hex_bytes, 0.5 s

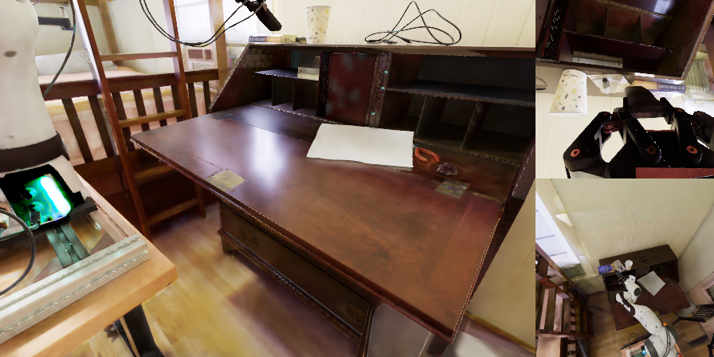R -33 -83 1031, 41 61 68, -85 0 52, 50. Camera 281, 0 48 88, 100 1 0

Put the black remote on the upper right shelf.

95953F74F800800800E29
